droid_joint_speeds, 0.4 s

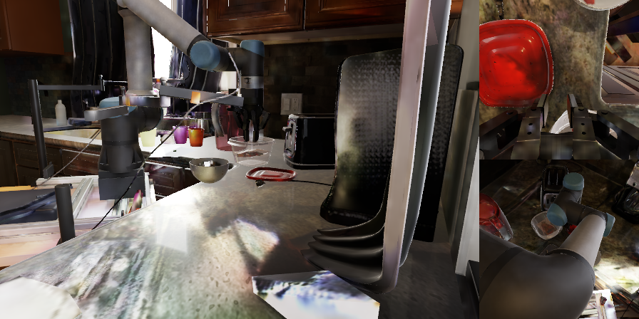R joints -212 -91 127 -126 -90 101, 422 -101 125, 0 0 -100, -74 68 0, 23. Camera 85 -1141 294, 27 94 -22, 96 -27 1

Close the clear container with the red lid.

[-0.12, 0.03, 0.02, -0.04, -0.01, -0.29, 0.73]
